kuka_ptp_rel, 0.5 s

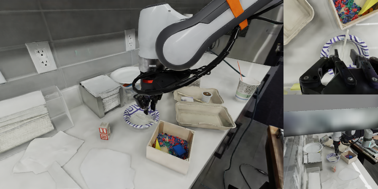R joints 18 18 -6 -115 1 133 28, 591 123 84, 0 0 -100, 30 95 0, 35. Camera 388 501 432, 45 -71 -54, -84 -54 0

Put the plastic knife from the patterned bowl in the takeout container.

PTP_REL {A1 0.06, A2 -0.08, A3 -0.01, A4 -0.02, A5 -0.05, A6 -0.02, A7 0.08}
GRIP(36.1)
